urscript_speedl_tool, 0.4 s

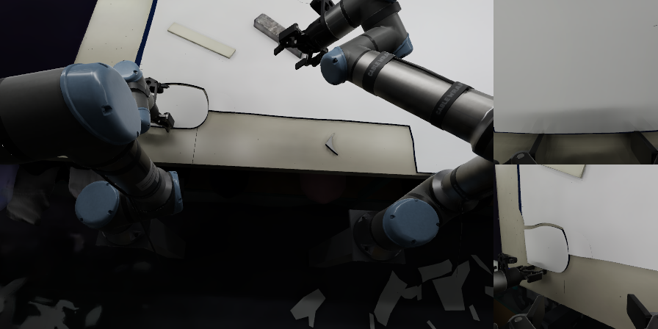R 128 683 624, -61 79 3, 79 62 -4, 88. L -312 952 537, 0 100 0, 99 0 -10, 87. Camera 955, 2 92 39, 100 -2 0

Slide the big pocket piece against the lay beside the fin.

speedl(in_tool([0.000, 0.000, 0.000, 0.00, 0.00, 0.00]), a=5) # right
rq_move(0) # right
speedl(in_tool([0.016, 0.001, 0.000, 0.00, 0.00, 0.03]), a=5) # left
rq_move(0) # left
